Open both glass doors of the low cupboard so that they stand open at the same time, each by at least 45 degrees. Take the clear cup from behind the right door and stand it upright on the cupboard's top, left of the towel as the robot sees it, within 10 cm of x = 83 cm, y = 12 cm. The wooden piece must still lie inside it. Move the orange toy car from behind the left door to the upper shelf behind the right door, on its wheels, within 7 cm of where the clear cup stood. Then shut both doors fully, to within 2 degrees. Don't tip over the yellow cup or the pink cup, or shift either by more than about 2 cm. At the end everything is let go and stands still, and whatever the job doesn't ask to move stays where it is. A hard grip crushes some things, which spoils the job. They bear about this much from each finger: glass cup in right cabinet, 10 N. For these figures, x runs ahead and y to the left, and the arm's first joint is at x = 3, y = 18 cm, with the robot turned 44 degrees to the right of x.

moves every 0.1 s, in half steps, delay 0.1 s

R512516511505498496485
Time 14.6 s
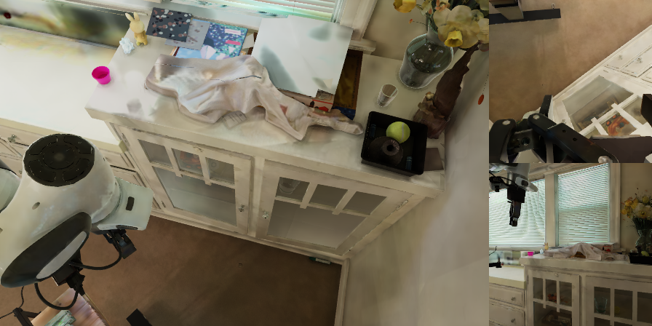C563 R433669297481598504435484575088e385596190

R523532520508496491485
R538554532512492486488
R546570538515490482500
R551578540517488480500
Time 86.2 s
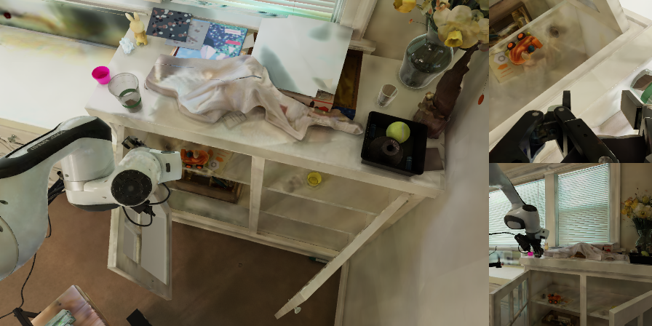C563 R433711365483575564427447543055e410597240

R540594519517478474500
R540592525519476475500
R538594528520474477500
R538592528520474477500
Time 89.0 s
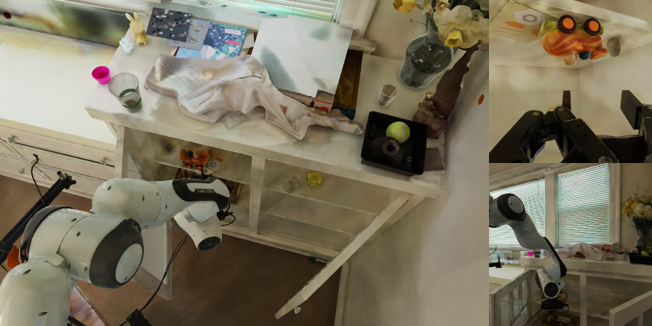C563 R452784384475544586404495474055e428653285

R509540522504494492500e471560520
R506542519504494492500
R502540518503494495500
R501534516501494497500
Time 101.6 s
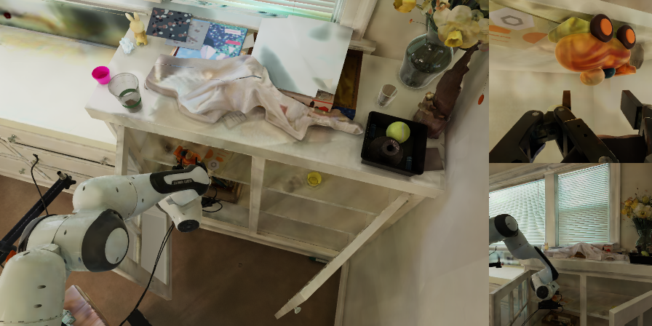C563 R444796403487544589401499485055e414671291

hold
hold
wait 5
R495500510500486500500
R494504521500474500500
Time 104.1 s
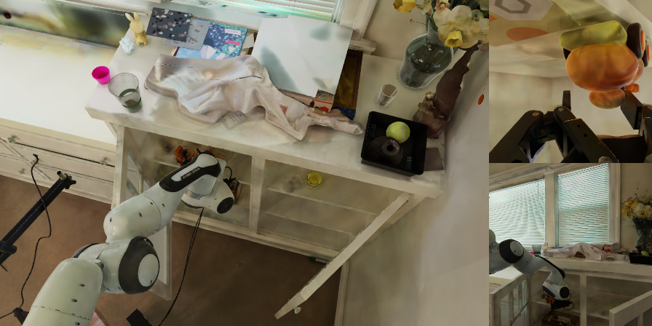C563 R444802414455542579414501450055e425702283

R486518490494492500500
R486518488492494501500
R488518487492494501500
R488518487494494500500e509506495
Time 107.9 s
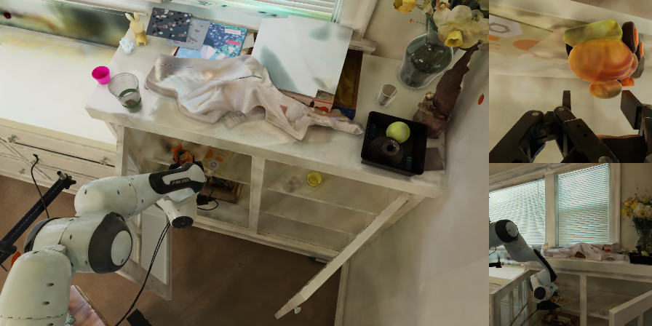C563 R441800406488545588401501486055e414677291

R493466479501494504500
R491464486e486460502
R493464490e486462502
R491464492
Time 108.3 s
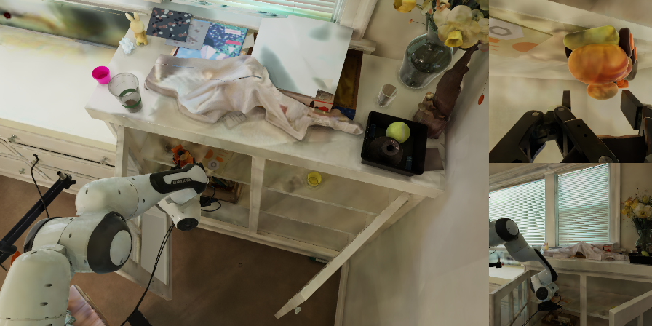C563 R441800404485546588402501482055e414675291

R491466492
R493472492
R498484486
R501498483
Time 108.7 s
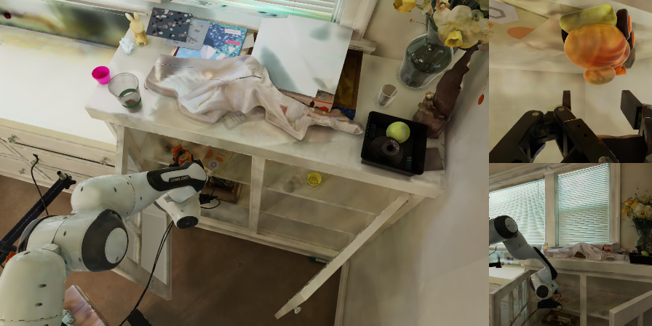C563 R440795405483544588402500481055e413672291

R503508482
R505512488
R504510494
R503506503
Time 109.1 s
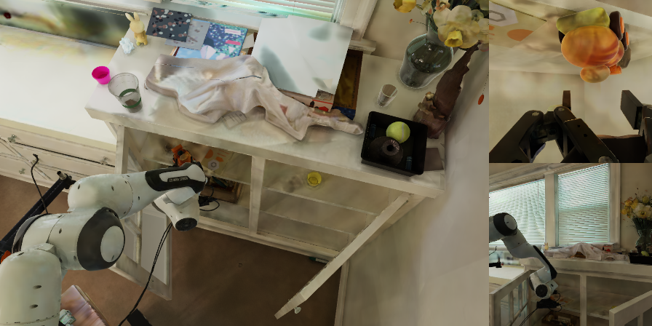C563 R440795402483545588402499482055e412670291

R502502508
R502500508
R502502508
R501502508
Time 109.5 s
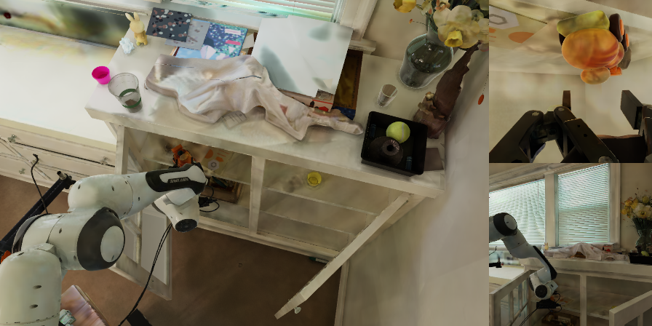C563 R440795402484545588402499482055e412670291

R501502508
R502504506
R501506504
R503508501
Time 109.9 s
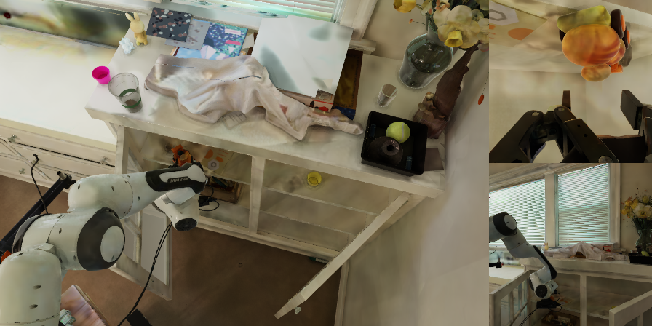C563 R440794403484544588402499482055e412670291

R502508499
R502508499
R502504499
hold
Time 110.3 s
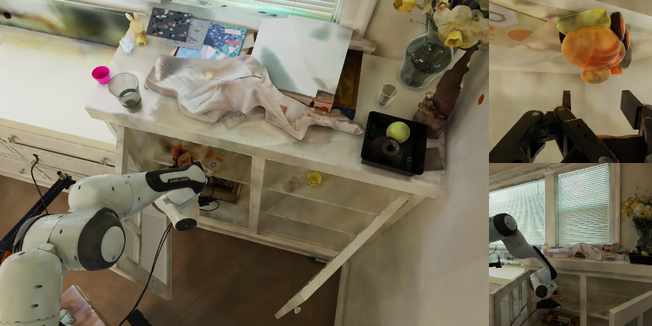C563 R440795403484544588402499482055e412671291

hold
hold
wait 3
R508506493500488500534
R513510488502474499534
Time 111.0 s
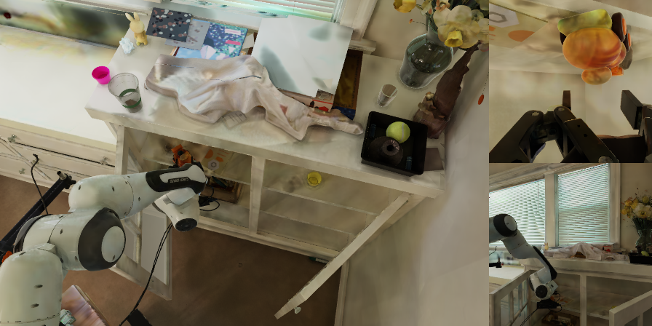C563 R440795403484544588402500482056e413671291

R517516480503458501531
R519520475502450506521
R519524473501448508512
R514528472501446508500
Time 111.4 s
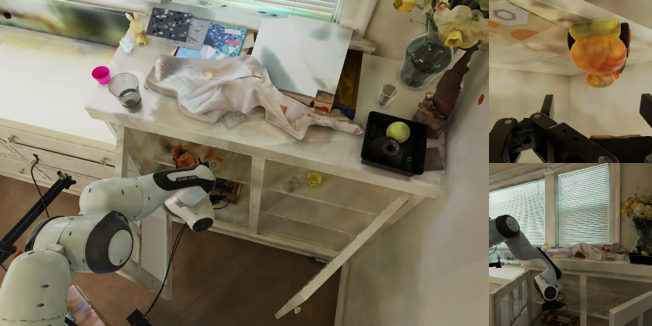C563 R444796400470544585406503466088e417674290

R500536485498452507500
R486542496498458507500
R471544507496470508500
R463542514496478506500
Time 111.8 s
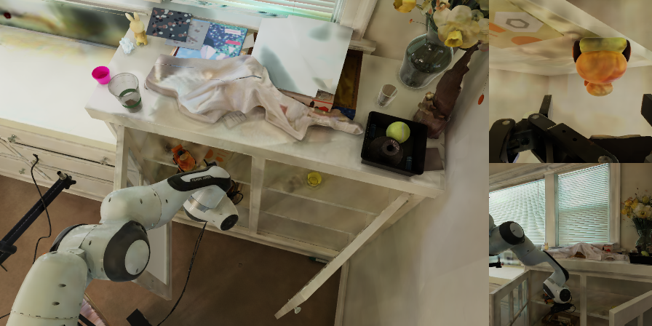C563 R448799398454542578415503448089e424683288

R463534510496484506500
R469528508494488506500
R477524505494490506500
R481522506493492504500
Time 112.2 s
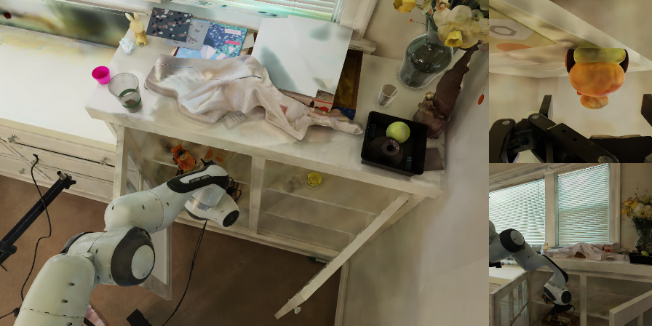C563 R444803401450541576417503444089e425691287

R484520503493494504500
R486520502493494504500e517526488
R486522502493496504500e519526488
R489518504493496504500
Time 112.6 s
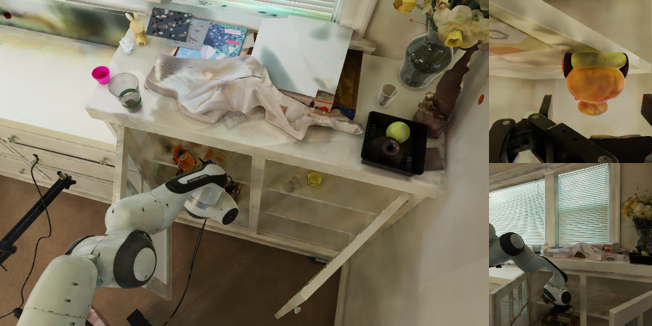C563 R442805402448542575418503442089e425694286

R492512502495498504500
R494510500495498504500
R491508497495498504500
R490508495496496506500
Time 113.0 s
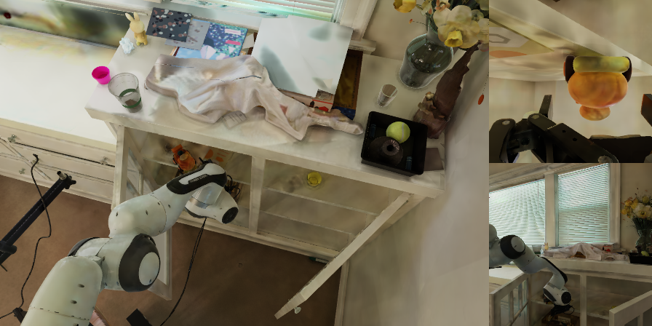C563 R443806403449542575418503443089e426696285

R490508495496496506500
R494506496495498504500
R497504497
hold
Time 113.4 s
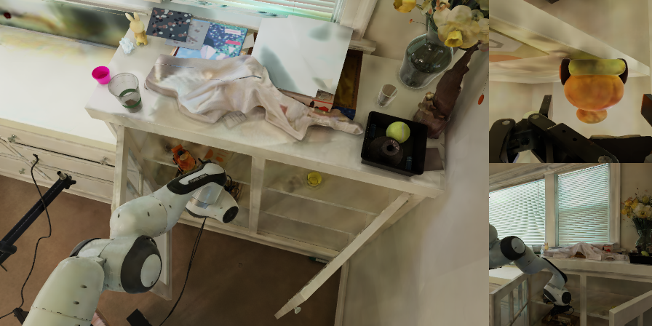C563 R442807403447542574419500442089e427697284

hold
hold
hold
hold
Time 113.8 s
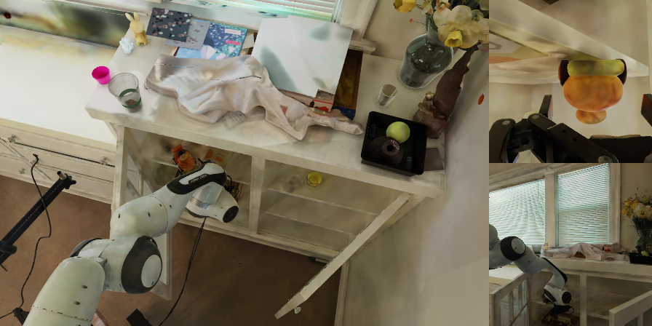C563 R441807403447542573419500441089e427697284

R500500500500500500460
R500500500500500500460
R500500500500500500460
R500500500500500500460
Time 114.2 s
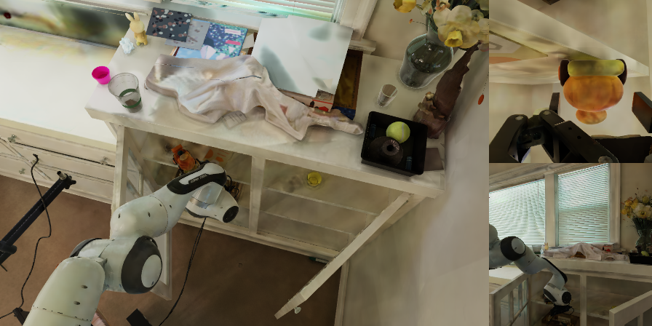C563 R441807403447543573419500442072e427697284

R500500500500500500460
R500500500500500500460
R500500500500500500460
R500500500
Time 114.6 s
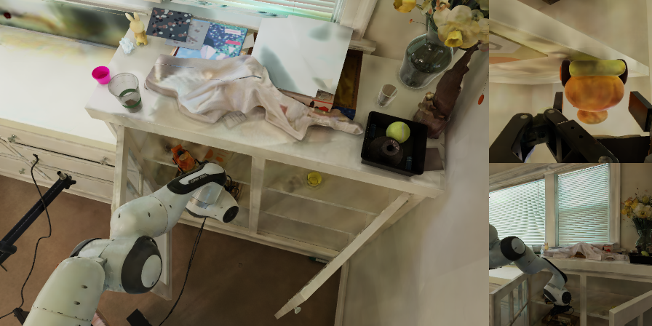C563 R441807403447543573419500442069e427697284

R499500498
R498500501
R498500501
R499490496
R498480494
R500464485500502500490
R498448475500506500490
R503442451500518500490
R505436431503530501490
R501444437504528501490
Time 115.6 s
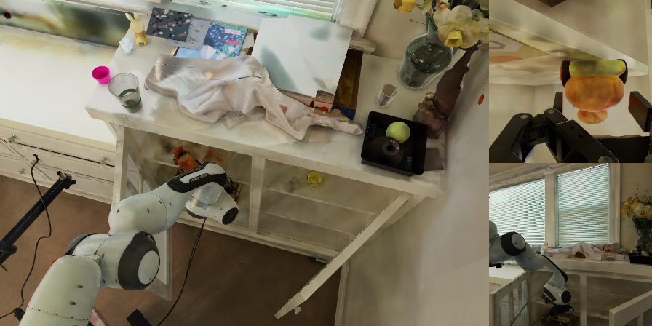C563 R443805400450544575417499445069e426691286

R498448429502530499490
R498452429501530497490
R501452432501530497490
R501454445503524497490
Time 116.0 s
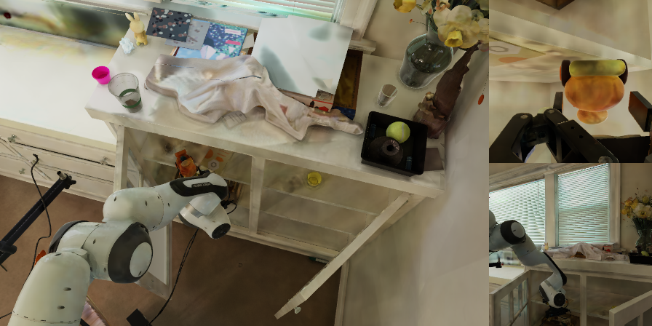C563 R444803392459543581410498456069e425678288

R503454451503522497490
R506454458503520497490e470428503
R505456465503518497490e462436506
R505458469503516495490
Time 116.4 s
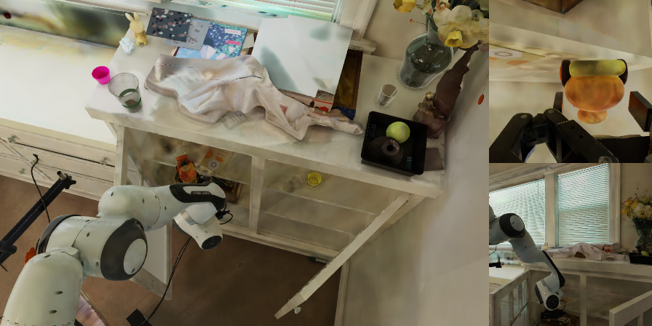C563 R444802386467544584406497465069e424671289

R506456473505514496490
R509454474507512496490
R515454474507514496490e459458505
R516456478509512495490e455464504
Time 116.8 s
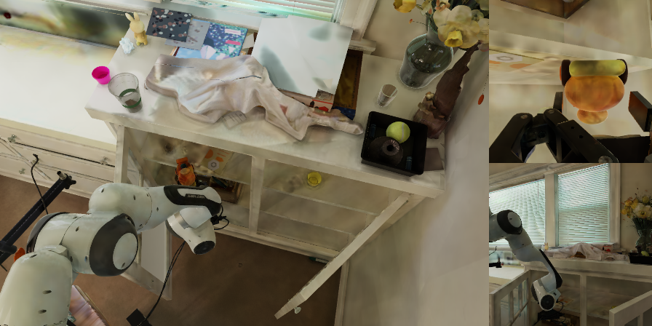C563 R444801383472545585405497470069e420668290

R512458484507508496490
R505460490507504496490
R507460496508504498490
R512460498508506499490
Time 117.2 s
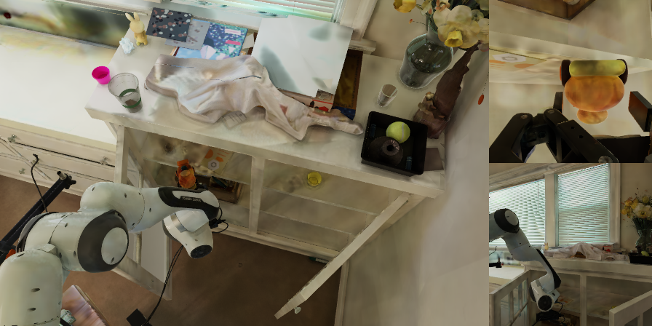C563 R444801381474545585404499472069e416667290

R515460500508506499490
R511466496506504498490
R507476496
R501488496
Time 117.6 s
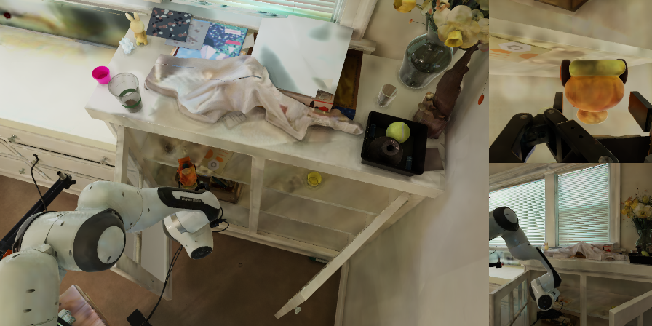C563 R446797381476543587404499474069e415665290

R497498497
R495504497
R497508499
R501506502
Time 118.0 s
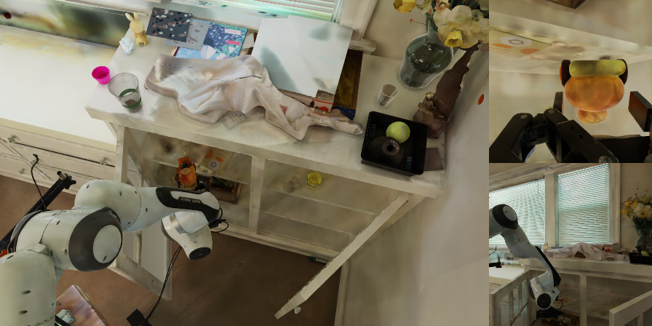C563 R446795380476543587403500474069e414663290

R501504504
R501504504
R501504504
R503504503
R501504504
R501504504
R501504504
R503504503
R503504503
R503506503
R503506501
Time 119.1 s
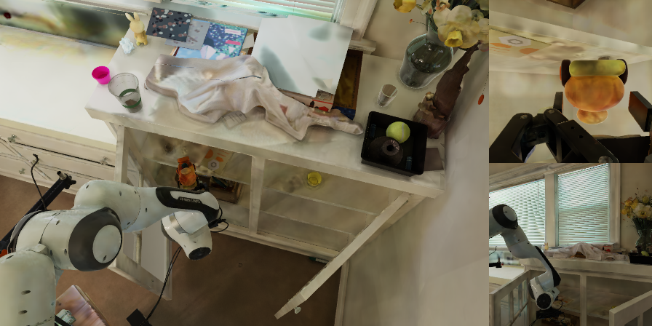C563 R445795380476543587404500474069e414663290

R503504501
hold
hold
hold
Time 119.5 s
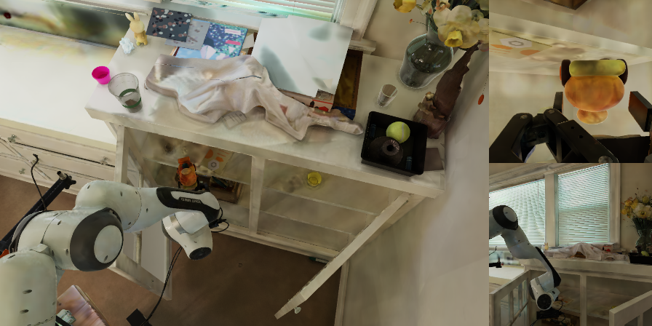C563 R446796381476543587404500473069e415664290

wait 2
R524500482499506503490
R550500465499512503490
R550498465499514503490
R563496453501516502490e504492499
R567492447501518502490e499490498
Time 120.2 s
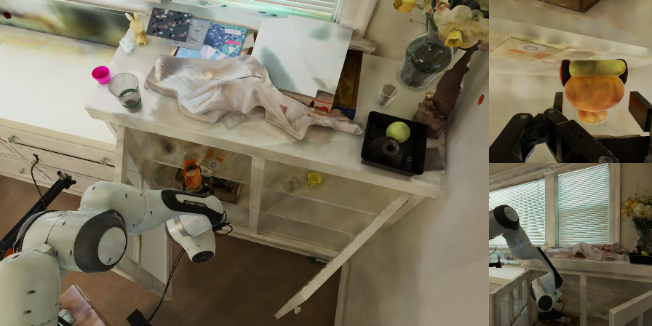C563 R452797378480543588402500478069e417664290

R572492441500518500490
R550492453498514501490
R552490452499514503490
R558488450501516502490
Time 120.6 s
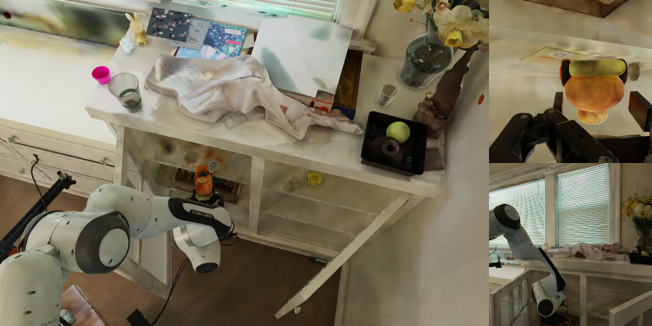C563 R462797371488543590401501486069e419664290

R570486444501518502490
R557486455501514502490
R563484453501514502490
R567484453501516502490
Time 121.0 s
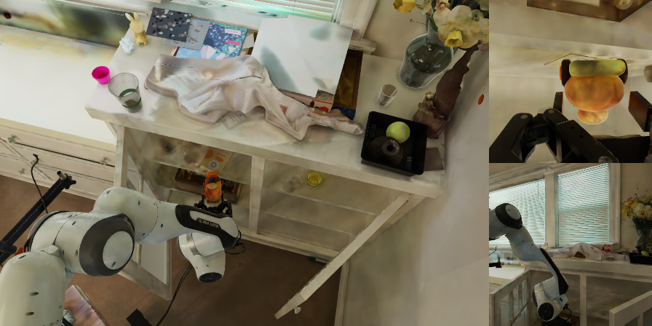C563 R470797366494543590400501493069e421664289

R577484450501518502490
R557484461501514502490
R561486462501514504490
R568488464501516504490
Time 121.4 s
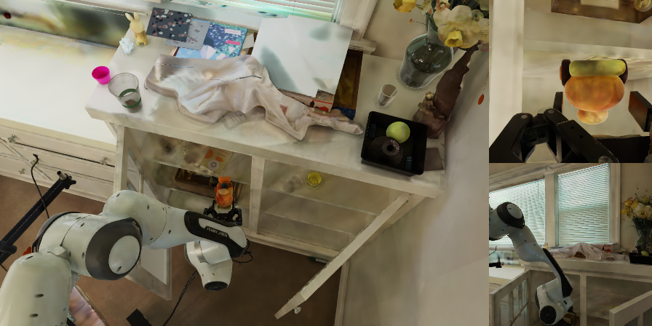C563 R481797360502543590400501501069e425663288

R580488462501518502490
R564490469501514502490
R569494472501514502490
R574498476501514502490
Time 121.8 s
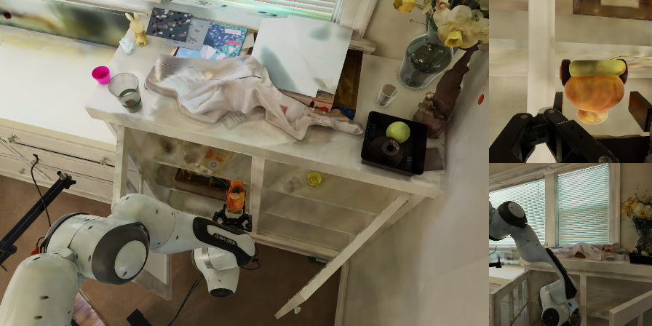C563 R492796355508543590400501509069e429664287

R588500478501514502490
R569502486501510502490
R576504488499512503490e536516487
R580506489499512503490e541516485
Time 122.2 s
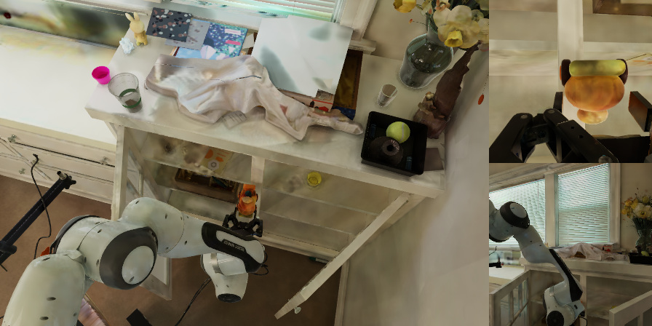C563 R502796352514542590401500515069e433665286

R593506489498514501490
R571506492498510501490
R575510497497512503490
R576514501497512503490
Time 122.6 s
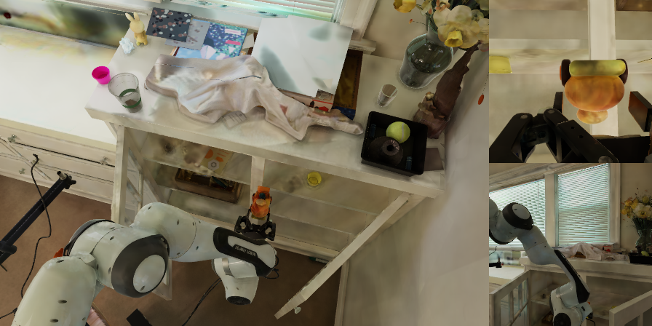C563 R515795349520541589402501521069e439668283

R582516505497514503490e543526478
R579518529497516503490e541536478
R575520552497516503490
R552516551499512503490
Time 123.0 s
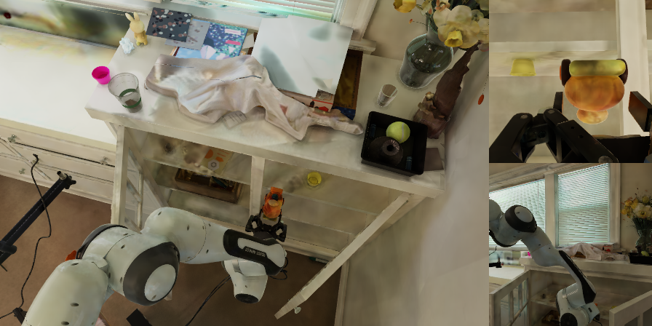C563 R526797350526542587404501528069e443671281

R531518566499510503490
R517522574499510503490e513548489
R512526584499512503490e515556487
R513524588499512503490
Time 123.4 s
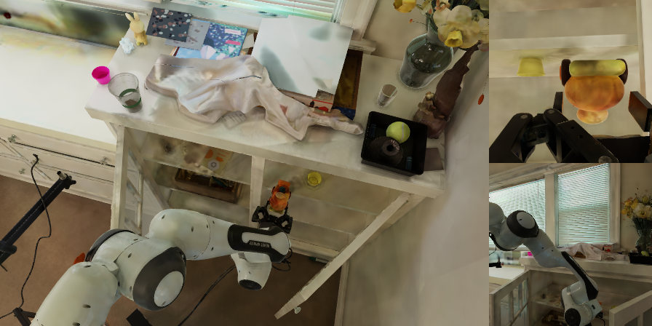C563 R530798359530542586406500533069e446676280

R518518563497508499490
R518520555497506499490
R516524550497506499490e517564480
R513522540500506500490e518556477
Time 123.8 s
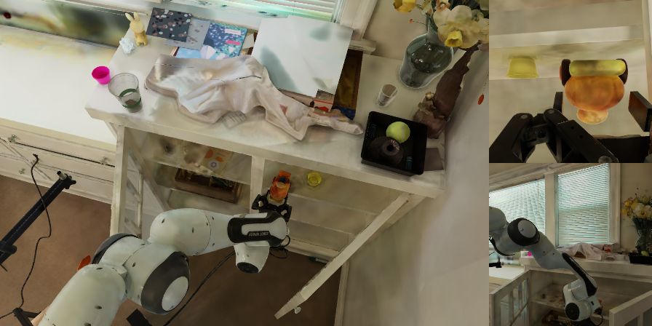C563 R531799368532542585407499536069e447681279

R510524537
R510524530
R507522521
R500522521
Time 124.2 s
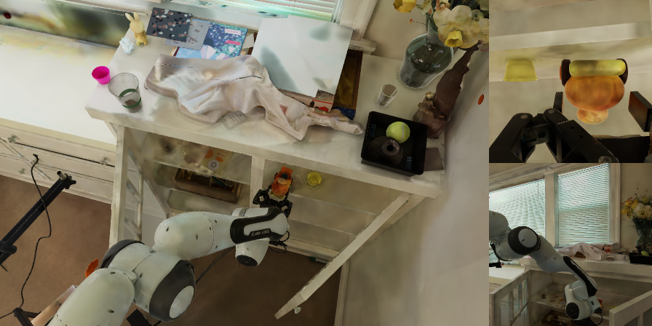C563 R533802374535541584408498539069e449689276

R496522520e508546480
R495518518e510538480
R497518518
R500516515495498497490
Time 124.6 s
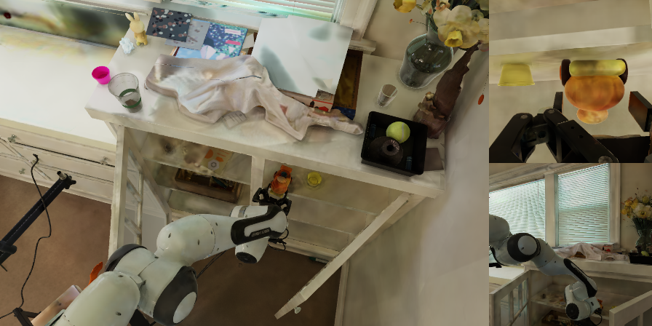C563 R533804377535541584408497540069e449694274

R500516513494498496490
R495520516494496496490
R491520518495496497490
R490518514495496497490
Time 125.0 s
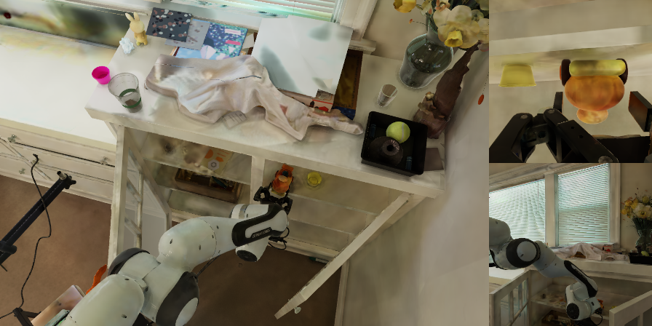C563 R534804378536541584409498541069e450698273

R490516509496496499490
R492512507
R493510504
R492508502
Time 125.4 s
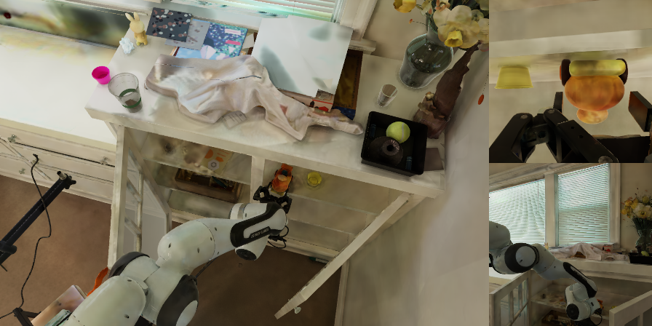C563 R534805379536541584408499540069e449701271

R492508502
R492508502
R492506502
R492504502
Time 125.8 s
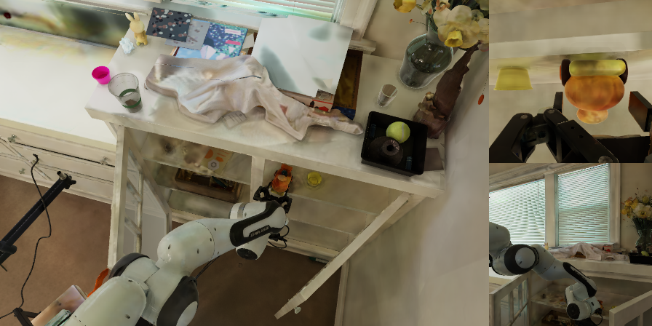C563 R533806379535542583408500539069e449702271

R494502502
hold
hold
hold
R498500501500500500514
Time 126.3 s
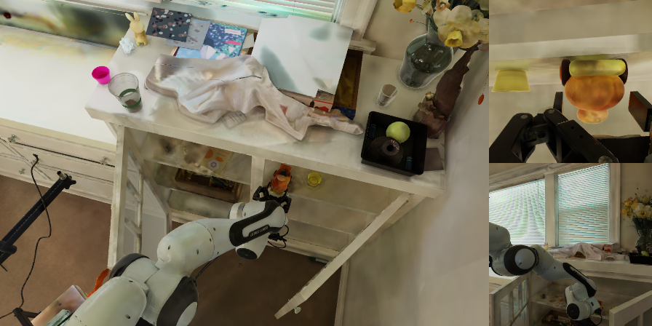C563 R533807379535542583408500539069e449703271

R498500501500500500514
R500500500500500500514
R499502498500500500507
R499504496
